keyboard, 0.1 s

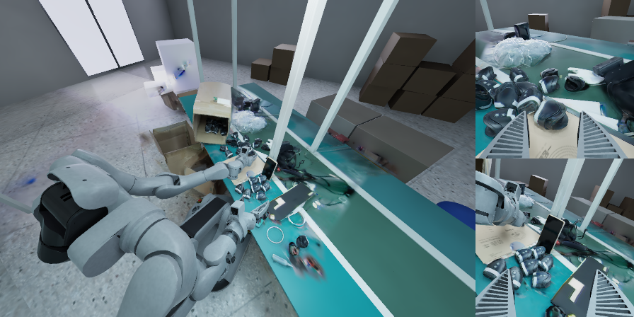R 89 685 361, 45 40 80, 89 -31 -35, 119. L 100 798 789, 36 46 81, 92 -1 -40, 77. Camera 871, 1 73 68, 100 -1 0

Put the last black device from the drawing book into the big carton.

L> d1 f4 w4 z2
